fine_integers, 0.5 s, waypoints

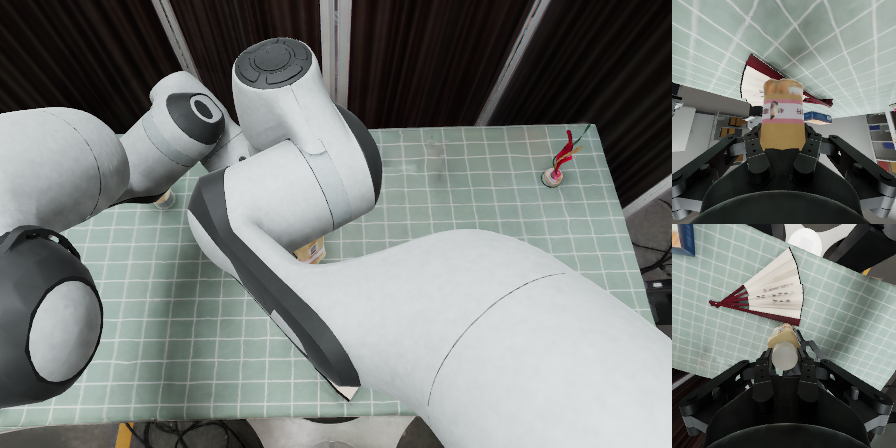R 473 51 242, 0 0 -100, -39 92 0, 37. L 475 52 138, -58 -65 -50, 75 -66 -1, 58. Camera 186 -14 890, 39 1 -92, 3 -100 0
47328,5098,24213,6224,-30767,-21,3733,47461,5164,13770,21971,9970,-12800,5790

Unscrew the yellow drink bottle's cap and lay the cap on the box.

47350,5026,24024,16076,-26946,-24,45,47374,5171,13679,21967,9990,-12816,1841
